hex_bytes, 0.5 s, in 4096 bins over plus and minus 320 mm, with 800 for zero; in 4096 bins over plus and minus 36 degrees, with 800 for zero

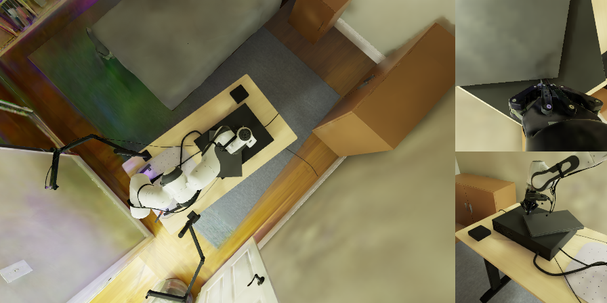R 108 1424 266, 4 98 18, 0 -18 98, 0. Camera 1452, 0 99 10, 100 0 0

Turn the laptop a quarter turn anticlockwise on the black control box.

84382380D85080B777FFF
